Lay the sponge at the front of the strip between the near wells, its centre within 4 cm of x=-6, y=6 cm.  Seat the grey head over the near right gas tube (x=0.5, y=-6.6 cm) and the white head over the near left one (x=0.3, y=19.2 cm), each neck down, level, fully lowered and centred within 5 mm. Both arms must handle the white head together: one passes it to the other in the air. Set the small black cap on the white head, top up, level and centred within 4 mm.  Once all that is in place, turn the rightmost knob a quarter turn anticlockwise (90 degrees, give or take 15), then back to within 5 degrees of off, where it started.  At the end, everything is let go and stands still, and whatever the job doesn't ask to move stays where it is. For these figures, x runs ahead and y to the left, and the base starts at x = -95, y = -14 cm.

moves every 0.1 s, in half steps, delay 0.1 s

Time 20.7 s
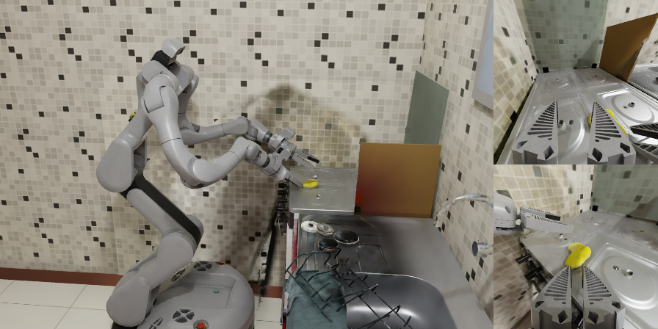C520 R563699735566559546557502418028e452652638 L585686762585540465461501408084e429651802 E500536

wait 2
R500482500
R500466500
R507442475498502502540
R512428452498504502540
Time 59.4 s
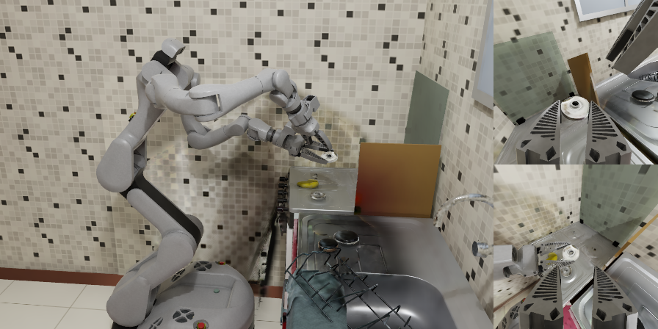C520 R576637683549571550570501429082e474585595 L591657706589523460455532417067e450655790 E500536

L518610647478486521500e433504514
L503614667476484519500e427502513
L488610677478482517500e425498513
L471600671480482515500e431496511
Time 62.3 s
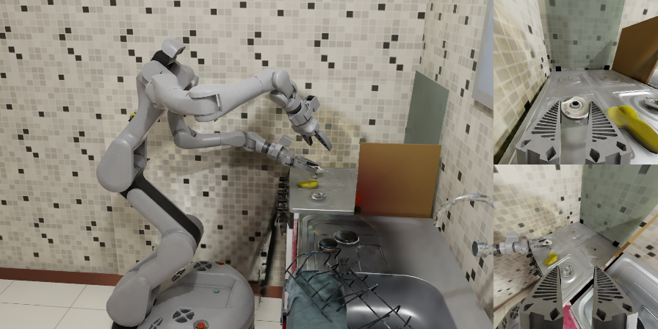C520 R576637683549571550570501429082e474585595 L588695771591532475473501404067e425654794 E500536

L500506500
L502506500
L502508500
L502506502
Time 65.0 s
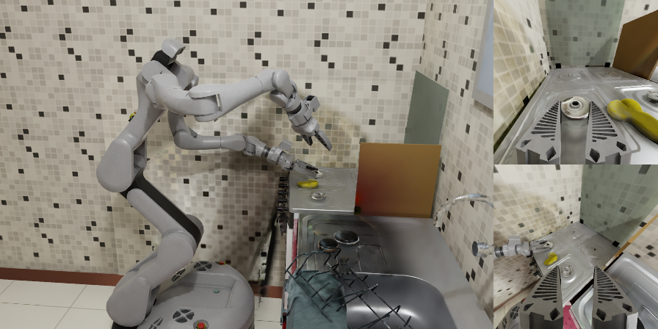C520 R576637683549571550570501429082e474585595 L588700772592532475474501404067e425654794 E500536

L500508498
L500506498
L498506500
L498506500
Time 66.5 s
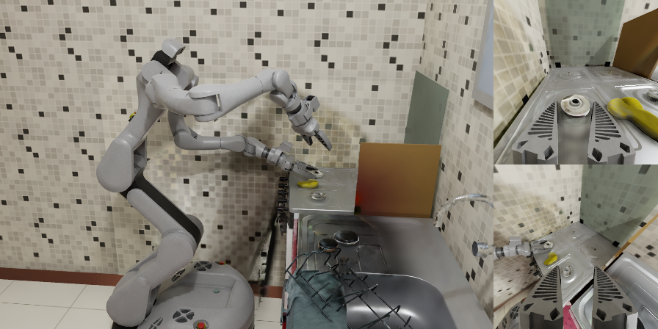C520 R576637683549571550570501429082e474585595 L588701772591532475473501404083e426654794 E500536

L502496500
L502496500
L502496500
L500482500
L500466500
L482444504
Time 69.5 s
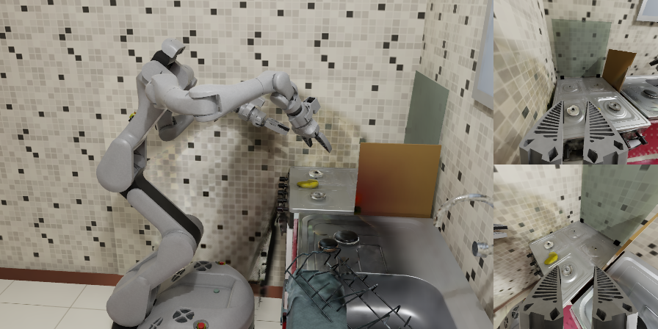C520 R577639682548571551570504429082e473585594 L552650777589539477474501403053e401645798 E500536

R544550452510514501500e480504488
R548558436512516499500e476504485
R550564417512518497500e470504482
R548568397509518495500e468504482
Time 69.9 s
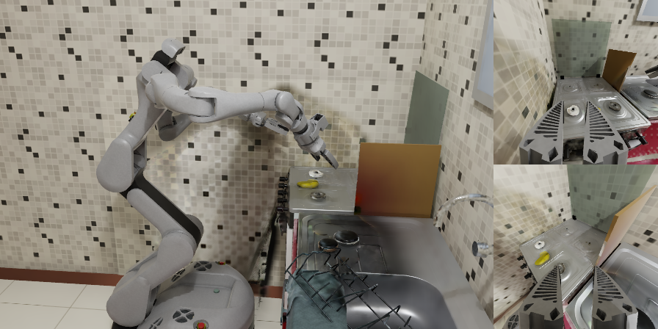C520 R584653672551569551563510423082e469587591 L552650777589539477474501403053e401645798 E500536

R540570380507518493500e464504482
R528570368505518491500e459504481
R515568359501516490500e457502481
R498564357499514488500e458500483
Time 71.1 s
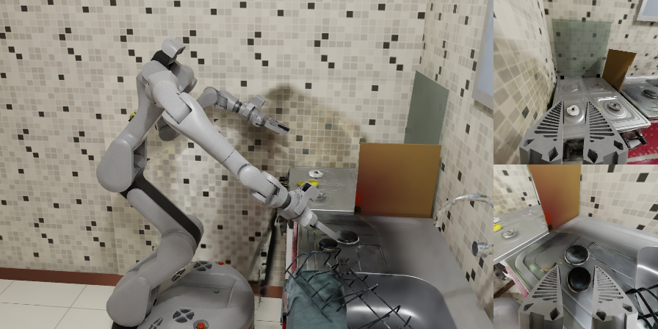C520 R575691606567563539548503412082e448587583 L552650777589539477474501403053e401645798 E500536

R500500496
R500500498
hold
hold
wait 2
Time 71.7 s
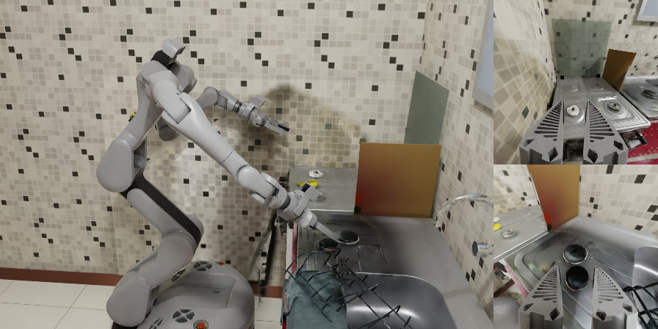C520 R575690605568563539548502412082e448588583 L552650777589539477474501403053e401645798 E500536

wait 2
R500508500
R502514500
R502516504
R505512505
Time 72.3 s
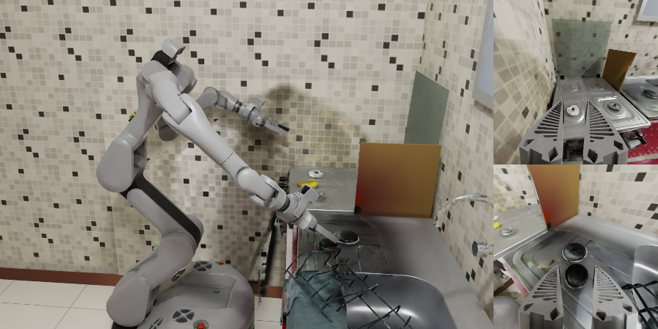C520 R574693604568563538548502412082e448588584 L552650777589539477474501403053e401645798 E500536

R507508505
R508508503
R508506503
R507506505
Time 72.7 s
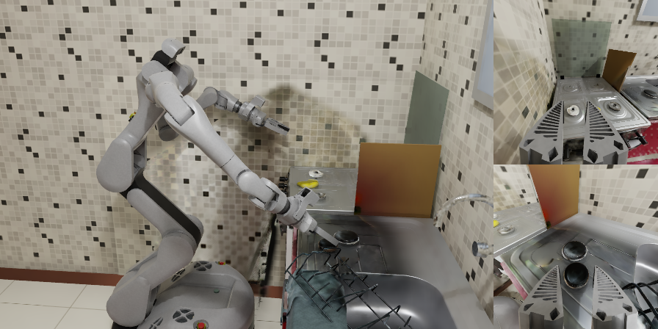C520 R575695604568563538548502412082e449589584 L552650777589539477474501403053e401645798 E500536

R507504505
R507504505
R507504505
R507502505
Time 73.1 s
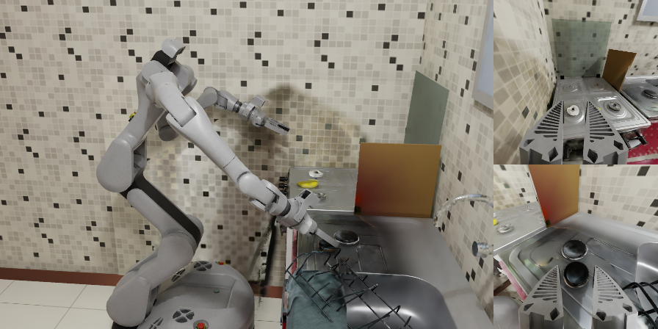C520 R575696604567563538548502412082e450590584 L552650777589539477474501403053e401645798 E500536

R505502505
R505502505
R506502503
R506500503
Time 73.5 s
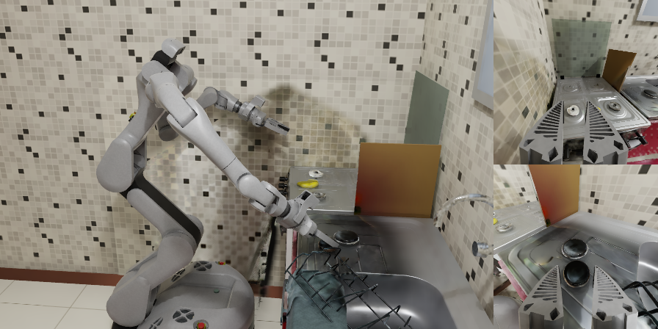C520 R575698604567563538548502412082e451591584 L552650777589539477474501403053e401645798 E500536

R507500505e508494501
R507502505
R506498503
R506500503
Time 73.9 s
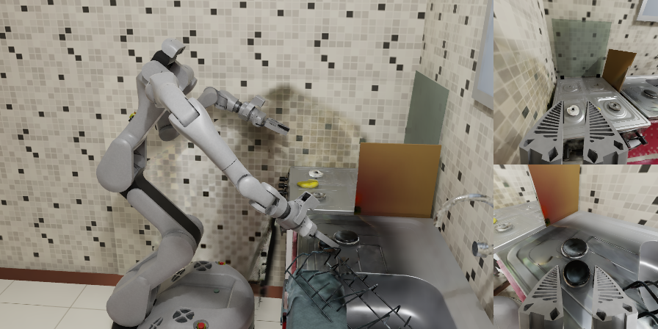C520 R575698605567563538548502412082e452591585 L552650777589539477474501403053e401645798 E500536

R504504501
R502504504
R503500506500502498495
R505498505500502498495
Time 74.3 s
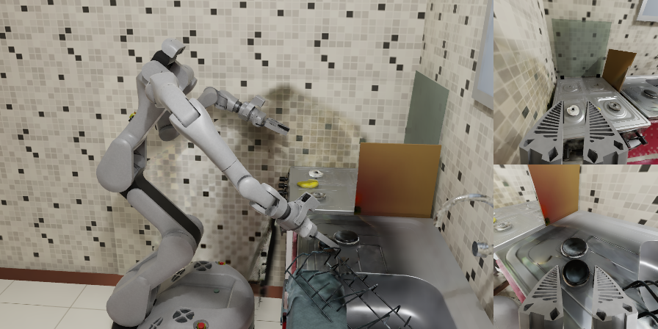C520 R575699604568563538548501412081e452591585 L552650777589539477474501403053e401645798 E500536

R502498504502500500492
R502496502502500500492
R504498501500500500492
R502498504500500500492
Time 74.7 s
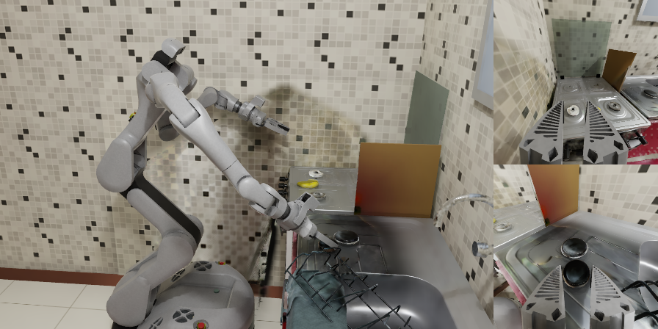C520 R575699605568563538548502412069e452591585 L552650777589539477474501403053e401645798 E500536

R502498502500500500492
R502498500500500500492
R502500500500500500492
R502500500500500500495
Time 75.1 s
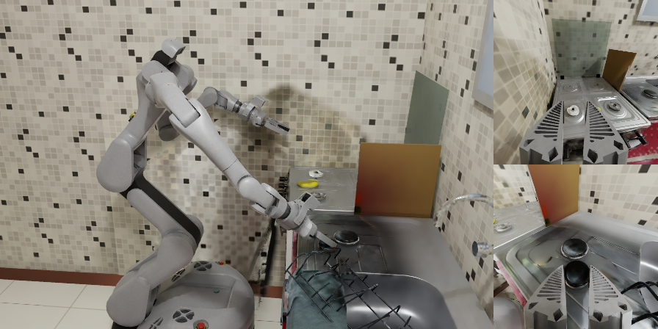C520 R576699605568563538548502412059e452591585 L552650777589539477474501403053e401645798 E500536

R500502498500500500495
R500502498500500500506
hold
hold
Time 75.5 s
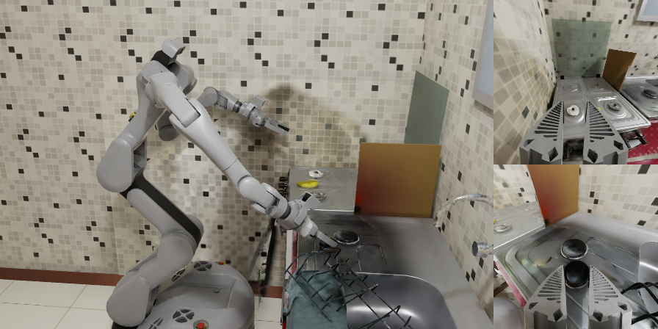C520 R576699605568562538548502412059e452591585 L552650777589539477474501403053e401645798 E500536

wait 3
R500490500
R500480500
R496462517500498500500
R492450531500496500500
R495440555500492500500
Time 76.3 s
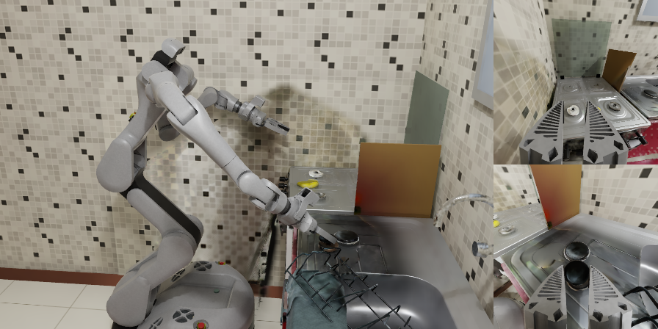C520 R575694608567562539549502413059e450588584 L552650777589539477474501403053e401645798 E500536

R493440571500490500500
R492438580500488500500
R490440580500488498500
R490440580498488498500
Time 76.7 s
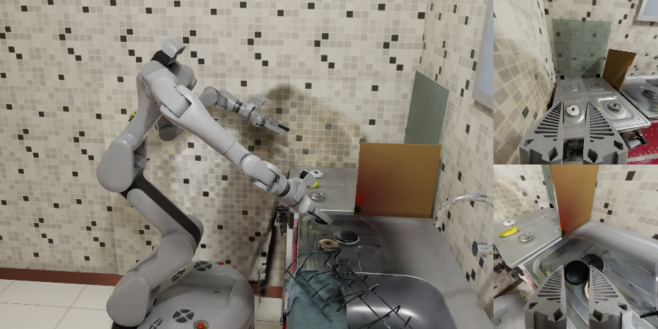C520 R573683623564562545556502417059e447582583 L552650777589539477474501403053e401645798 E500536

R490442580498488500500
R490440582500488500500
R486444582500486500500
R490456564498490500500
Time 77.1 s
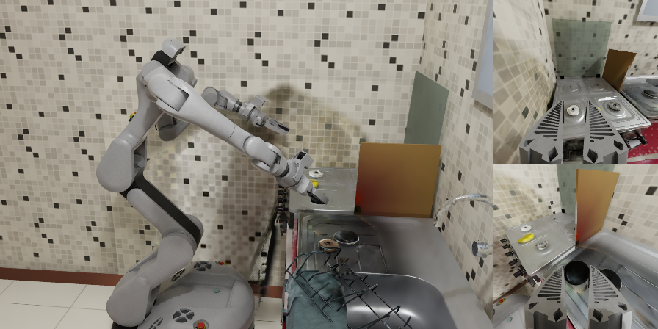C520 R571672640560562550563502422059e446577583 L552650777589539477474501403053e401645798 E500536

R494468545498494500500
R497484523
R499494506
hold
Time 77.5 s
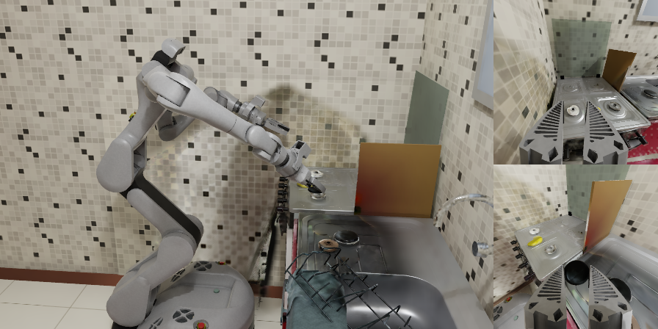C520 R569667647558563552566502425059e447574583 L552650777589539477474501403053e401645798 E500536

hold
hold
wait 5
R506504501498500500500e506500501
R523510507494500499500e527496507
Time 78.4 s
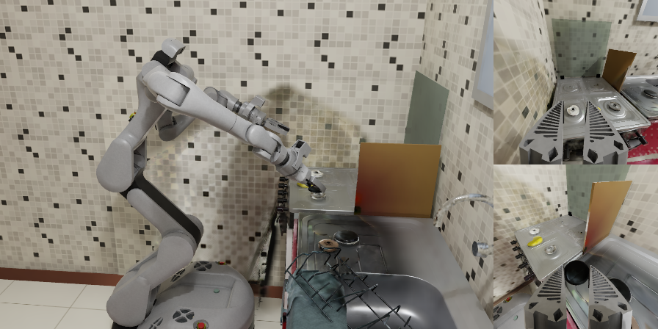C520 R570666647558563552566501425059e448574583 L552650777589539477474501403053e401645798 E500536

R547518520486500498500e556492515
R564530544481500496500e584496528
R567546584481498496500e606506543
R561558632483496496500e620524560
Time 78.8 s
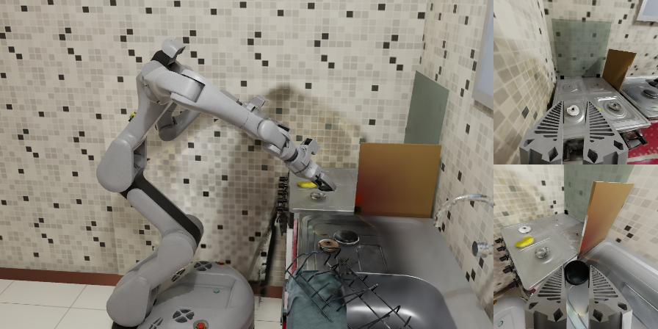C520 R582667653561565545564491424059e459574587 L552650777589539477474501403053e401645798 E500536

R545566684488492498500e627546579
R516574728496490500500e621568598
R482576760504492503500e607588612
R450568774511494507500e588600622
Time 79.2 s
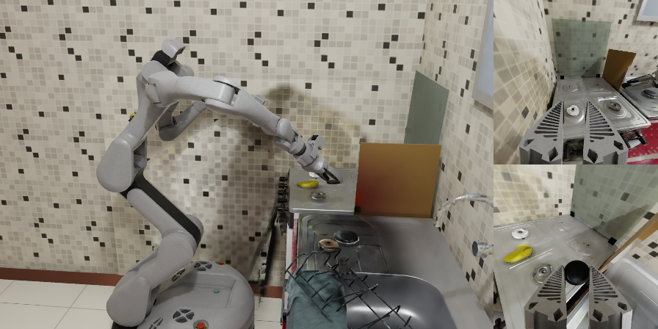C520 R593675691564564543566484426059e482582603 L552650777589539477474501403053e401645798 E500536

R421556768513494510500e564602623
R405540744516496512500e539598618
R402526704518498514500e521586602
R416518652514498512500e508566578
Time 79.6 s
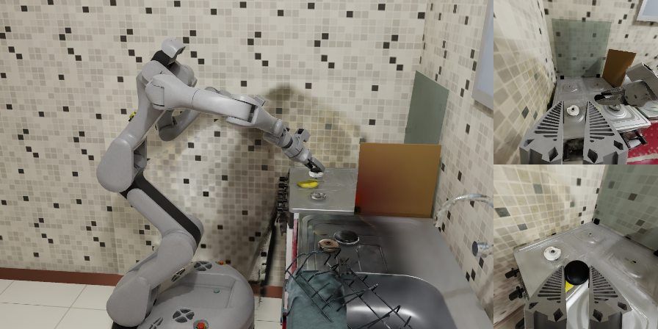C520 R581681741560562550567495426059e495599625 L552650777589539477474501403053e401645798 E500536

R447510591509500509500e502540550
R475508539504500503500e499518522
R494502513
R501498506
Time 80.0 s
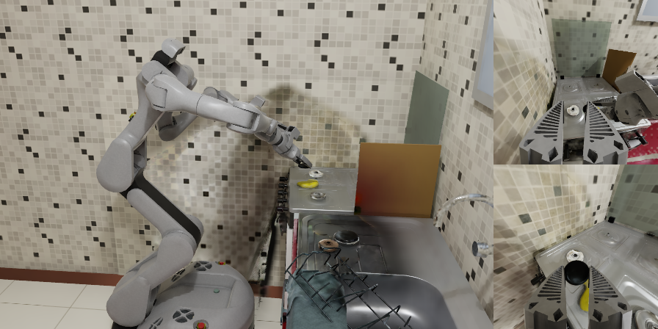C520 R572683756557563553568501426059e496607635 L552650777589539477474501403053e401645798 E500536

R501498506
R501498506
R501498506
hold
hold
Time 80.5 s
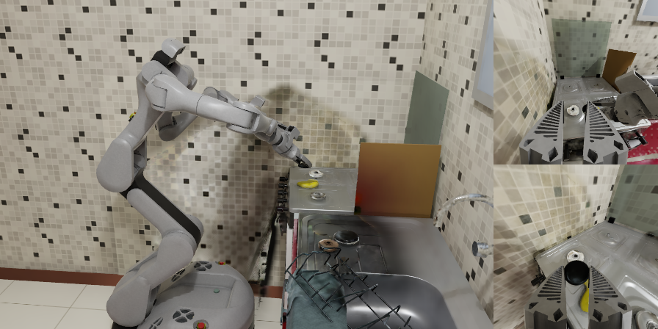C520 R572682757557562553568501426059e496607635 L552650777589539477474501403053e401645798 E500536

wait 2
R507500505e501502506
R521502520500498498500e501512522
R537504540501496496500e499524544
R542516549e496536561
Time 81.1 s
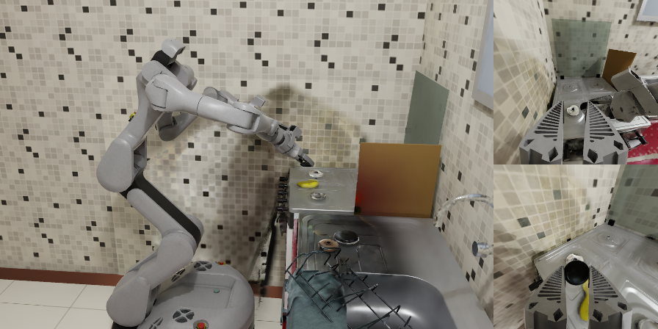C520 R576682760558561554568501427059e495609639 L552650777589539477474501403053e401645798 E500536

R545526551500498498500e491542574
R538538548e486542578
R527548539499500506500e482538579
R514552531497502508500e479532573
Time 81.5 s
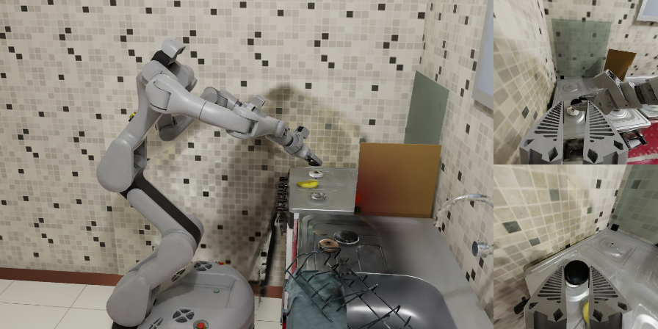C520 R586685769559559555569500427059e494616652 L552650777589539477474501403053e401645798 E500536

R502550520497502508500e481526559
R494536513497500506500e486516536
R494520503e494506515
R494508501
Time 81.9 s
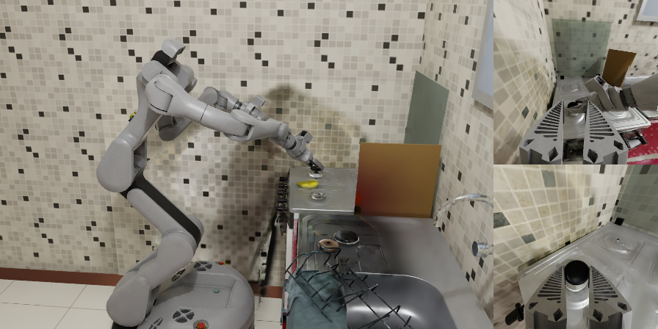C520 R588692772557562554568501426059e491620662 L552650777589539477474501403053e401645798 E500536

hold
hold
hold
hold
hold
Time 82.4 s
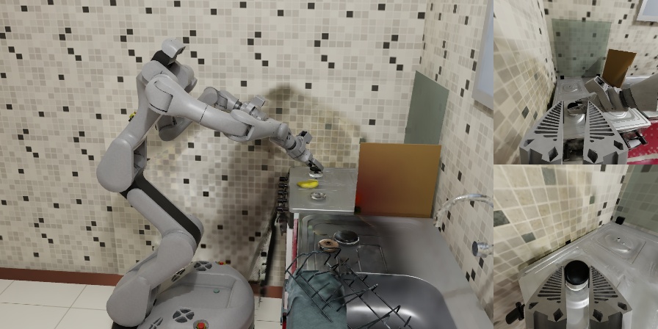C520 R588693772557562554568501427059e490621662 L552650777589539477474501403053e401645798 E500536

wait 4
R502502500
R502504500
R502506500
R500506502
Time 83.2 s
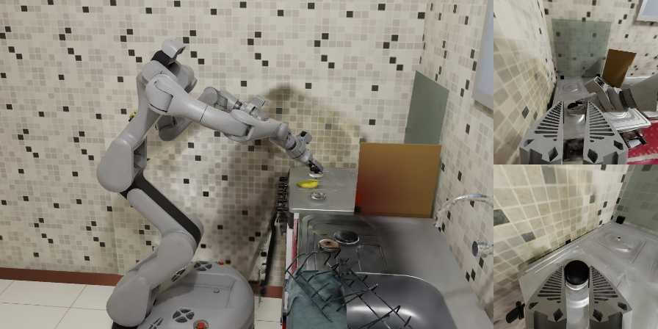C520 R588693772557563554568501427059e490621663 L552650777589539477474501403053e401645798 E500536

R500506502
R500506502
R502506500
R502506502
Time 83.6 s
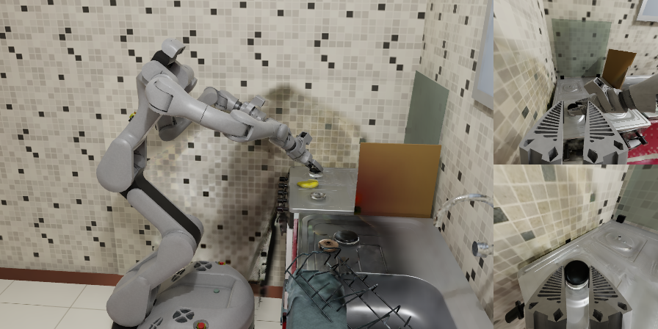C520 R588694772557563553568501427059e490621663 L552650777589539477474501403053e401645798 E500536

R502506502
R500506502
R500508500
R500508500
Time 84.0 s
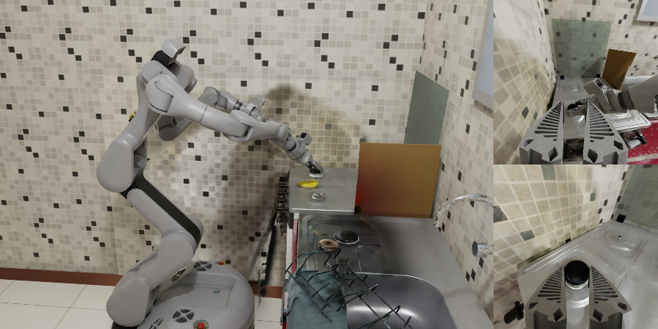C520 R588695772557563553568501427059e490621663 L552650777589539477474501403053e401645798 E500536

R502508500
R502506502
R500506502
R500506502
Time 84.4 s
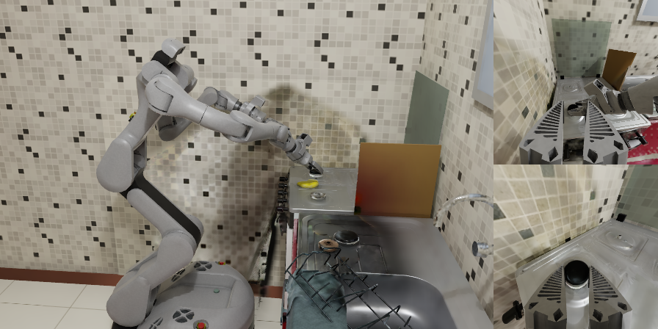C520 R588696772557563553568501426059e489622664 L552650777589539477474501403053e401645798 E500536

R500508500
R500504500
hold
hold
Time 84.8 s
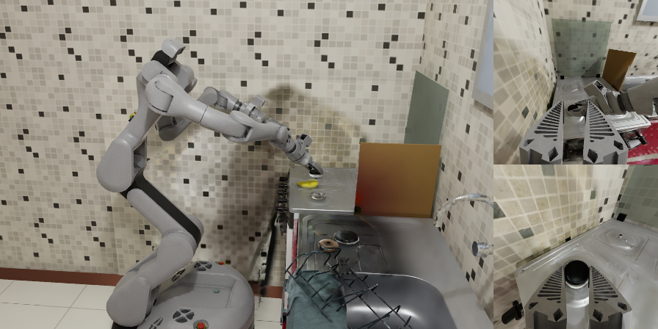C520 R588697773557563554568501427059e489622664 L552650777589539477474501403053e401645798 E500536

hold
hold
hold
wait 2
R500502500500500500519
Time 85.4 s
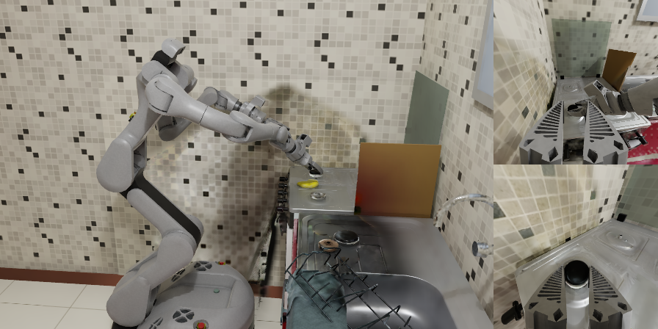C520 R588697773557562554568501427059e489622664 L552650777589539477474501403053e401645798 E500536

R500502500500500500519
R502502500500500500511
hold
hold
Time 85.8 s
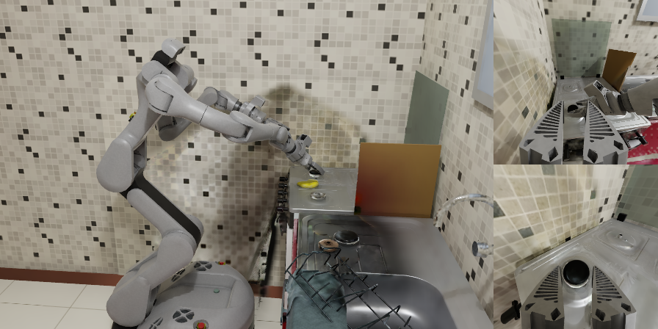C520 R588697772557563554568501427076e489622664 L552650777589539477474501403053e401645798 E500536

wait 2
R500484500
R500468498
R503436475
R506414455
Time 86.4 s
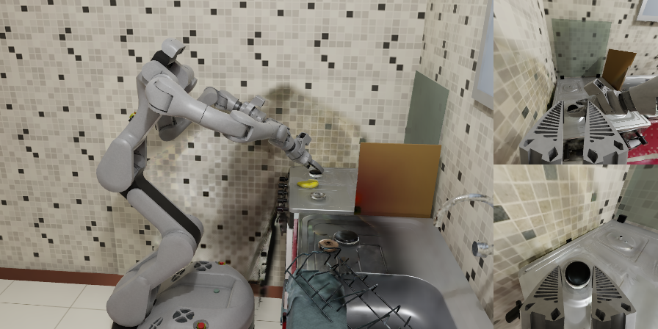C520 R587693773556562554568502427076e490621661 L552650777589539477474501403053e401645798 E500536

R512406436
R511406428
R510402422
R510400420
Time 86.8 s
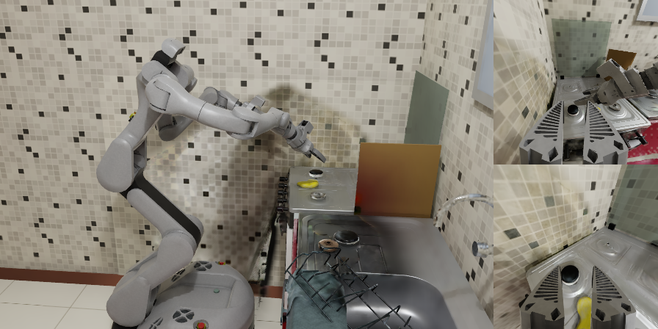C520 R587676762556562554568502427076e495614648 L552650777589539477474501403053e401645798 E500536

R510418434
R510438450
R507466473
R504484487
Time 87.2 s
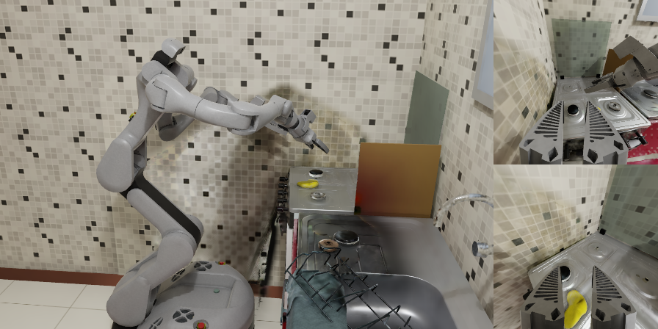C520 R588662751556562554568502427076e496608638 L552650777589539477474501403053e401645798 E500536

R501494496
R502494498
R502494498
R502494498
R502494498
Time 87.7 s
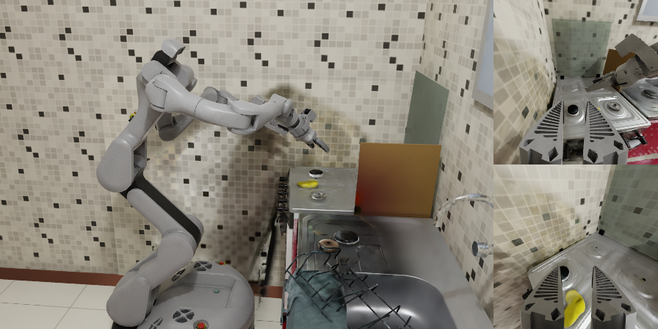C520 R588661751557562554568501427076e496607637 L552650777589539477474501403053e401645798 E500536

R502496498
hold
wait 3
L504502500e508504503
L514506500500498500500e510504503
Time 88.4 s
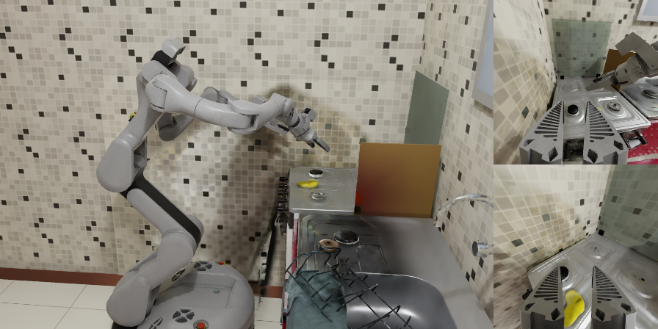C520 R588661750557562554568501427076e496607637 L552650777589539477474501403053e401645798 E500536

L526514499502496498500e514506502
L538522497501494496500e514506500
L548530496501492494500e514508498
L553540491501490494500e516508498
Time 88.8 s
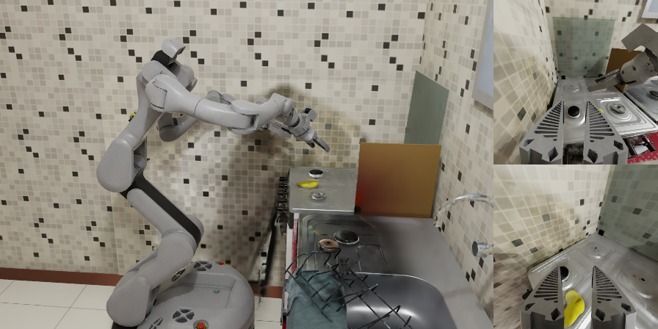C520 R588661750557562554568501427076e496607637 L557654776590538480477501403053e403646798 E500536

L552550483503490492500e516510496
L549558474503490492500e515510492
L541568457503490494500e517510492
L529574442505490493500e519512490
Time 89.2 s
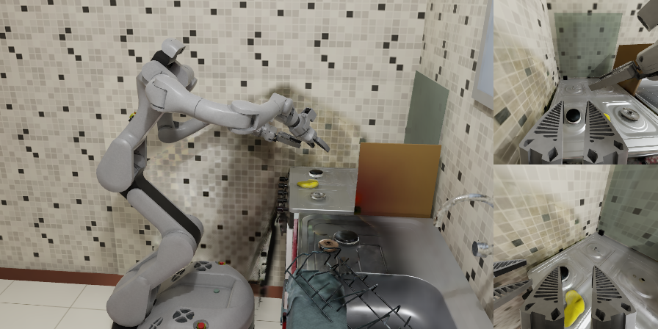C520 R588661750557562554568501427076e496607637 L568665770593534486484504401053e407648796 E500536

L515574428505490493500e514512486
L497574414505492491500e512510484
L479568400503494492500e508510485
L458562390503496492500e506508483
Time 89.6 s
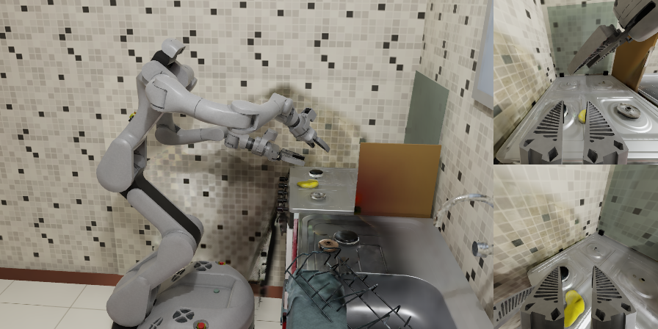C520 R588661750557562554568501427076e496607637 L569681752595529493490507401053e410651793 E500536

L440554387501498490500e504508483
L423546385499500490500e500506482
L412534388497500490500e498506482
L402524393495502493500e498504482
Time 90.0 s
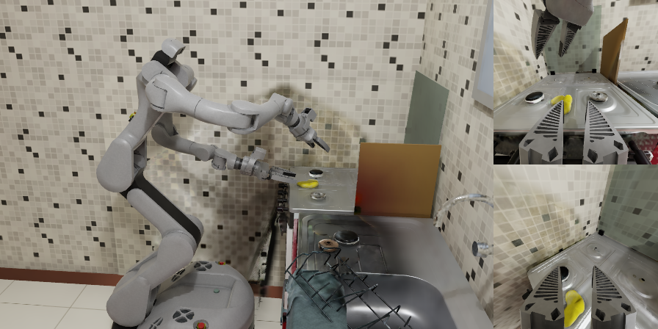C520 R588661750557562554568501427076e496607637 L555691727597523494492508401053e410652789 E500536

L400518406495502493500e496502486
L401512420493502493500e494502487
L411506432493504495500e495500491
L425500449494504497500e495500493
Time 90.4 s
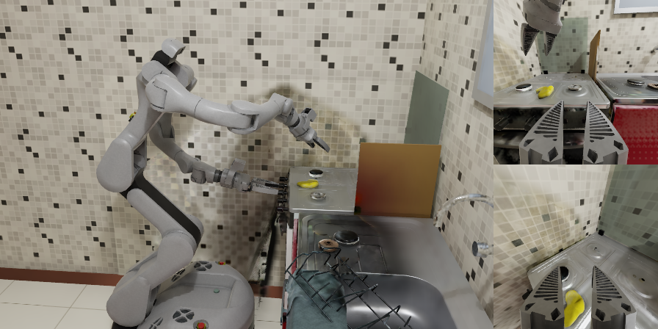C520 R588661750557562554568501427076e496607637 L535695708598518491490504401053e409653786 E500536

L443500467494502497500e495500495
L466500482e498500496
L487500494e500500498
L498498498
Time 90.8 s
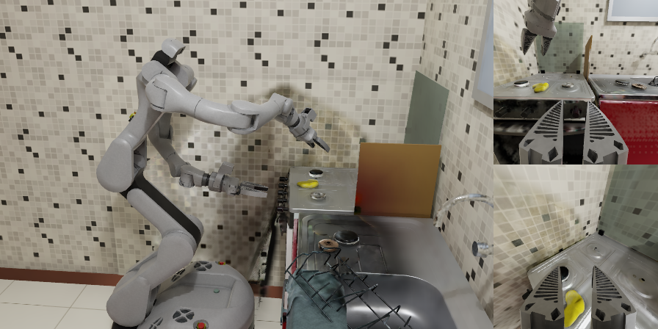C520 R588661750557562554568501427076e496607637 L525695701598517489489501401053e409653785 E500536

hold
L500496500
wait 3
L508508499e503502496
L526530495e514510480
L548558494502500498500e528518464
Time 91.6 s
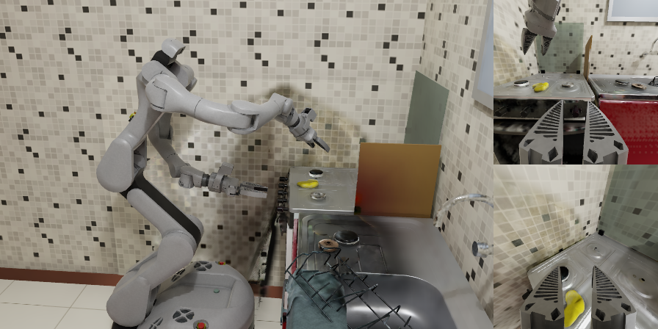C520 R588661750557562554568501427076e496607637 L525696701598516489489501401053e409653783 E500536

L558574493e538522453
L557574489e542520448
L549560488498500502500e537516455
L531536490e525508471
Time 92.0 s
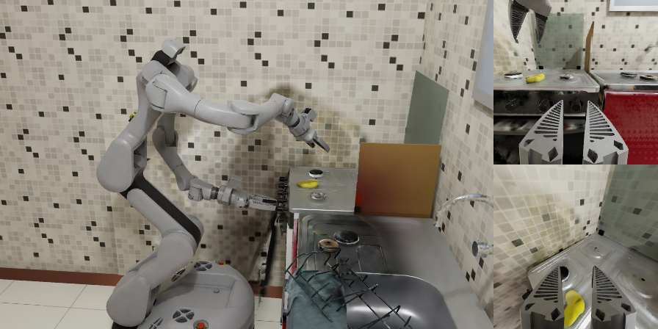C520 R588661750557562554568501427076e496607637 L535711700598516489489502401053e416657776 E500536

L516514496e512504486
L506504499
L504502500
L502502502
